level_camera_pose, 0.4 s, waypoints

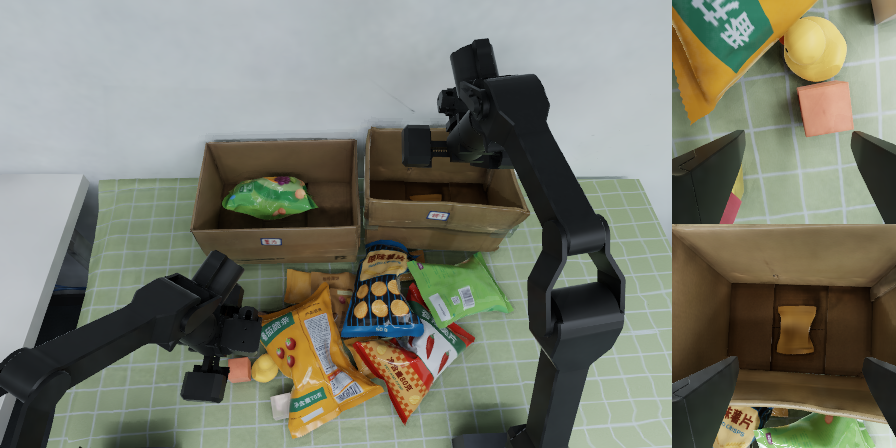R 193 632 484, -4 93 36, 100 4 0, 76. L -186 806 209, 14 99 1, -9 3 -100, 62. Camera 878, 0 87 50, 100 0 0
R548658371496593536600504500076 L454701302514599501491503400062

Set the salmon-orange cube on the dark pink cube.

L456703297518598501510499401062
